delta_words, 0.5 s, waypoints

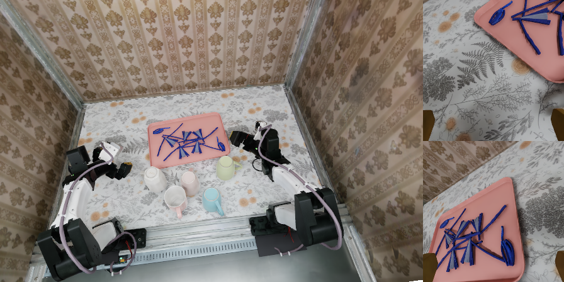R 113 818 541, -49 41 77, 78 61 16, 93. L -395 836 452, 28 64 72, 86 16 -48, 93. Camera 961, -2 84 54, 100 2 0

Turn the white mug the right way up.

R left 46 up 63 near 29 tipnear 5 ccw 5 tipleft 22 L right 42 up 7 near 47 tipnear 7 cw 27 tipleft 1
